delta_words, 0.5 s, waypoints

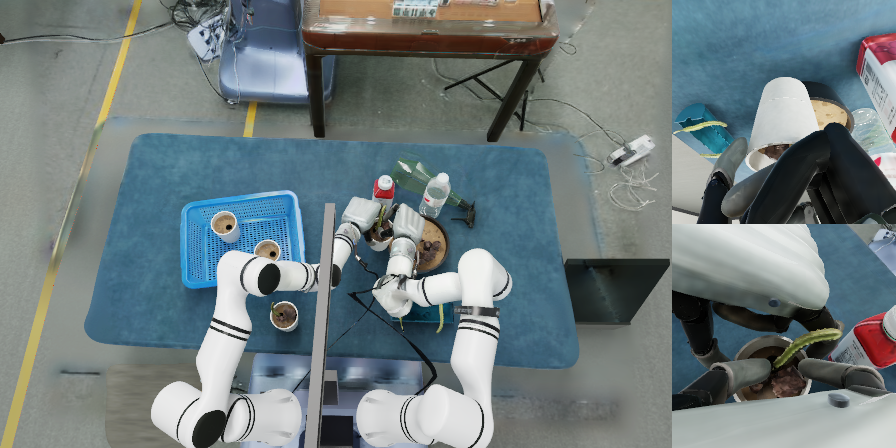R 111 1137 463, -61 74 29, 44 0 90, 24, tips -5 100 115, -19 116 147, -21 81 87, -36 80 73, -52 81 66. L 90 1160 454, 50 86 -14, 28 0 96, 71, tips 4 80 136, 16 141 148, 23 71 93, 31 80 72, 46 87 62. Camera 1314, -1 93 38, 100 2 0

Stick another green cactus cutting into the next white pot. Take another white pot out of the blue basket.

R right 29 up 11 near 16 ccw 3 tipright 2 open 7t500500499i500499500l500500500 L left 7 up 4 near 4 tipaway 0 close 26t500500500i500499500
